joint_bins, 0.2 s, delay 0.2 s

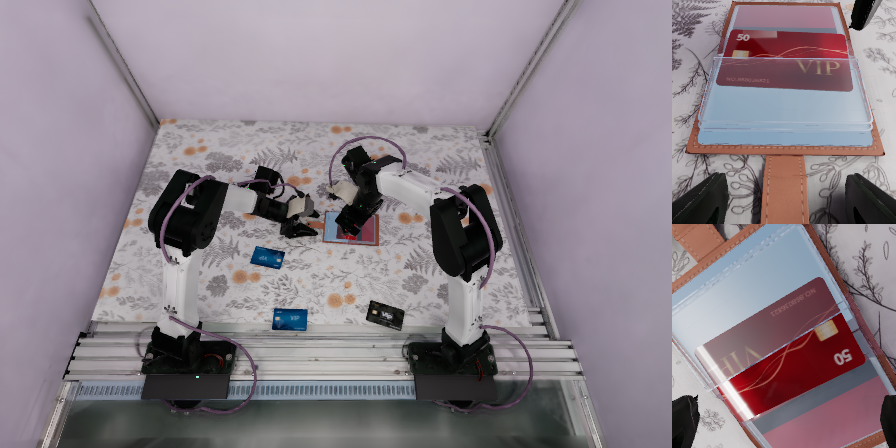R joints 31 118 88 -52 -6 -24, 355 -80 52, 7 16 -99, 81 -59 -4, 88. L joints -19 128 69 -6 58 60, 363 31 13, -5 -88 -48, -100 5 2, 58. Camera -110 4 850, 49 -4 -87, 0 -100 4

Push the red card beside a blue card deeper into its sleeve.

132 129 129 129 135 159 240 128 128 128 126 127 128 158
